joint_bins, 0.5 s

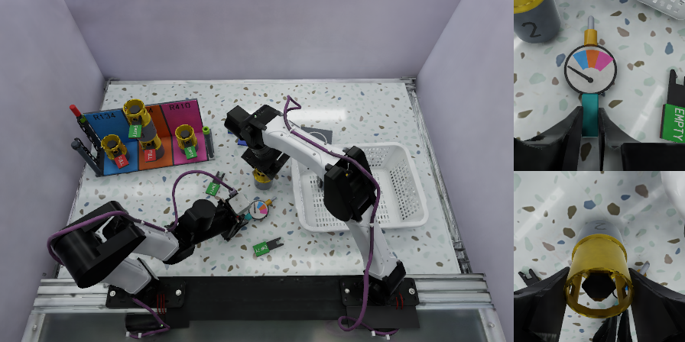R joints 45 130 117 -76 21 85, 332 -8 87, 26 -22 -94, -65 -76 0, 56. L joints -48 85 10 49 7 4, 203 52 30, 51 -74 -43, -82 -57 1, 18. Camera -165 19 967, 49 -1 -87, -1 -100 0

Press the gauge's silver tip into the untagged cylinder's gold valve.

128 128 128 128 128 128 124 127 146 125 149 127 128 0
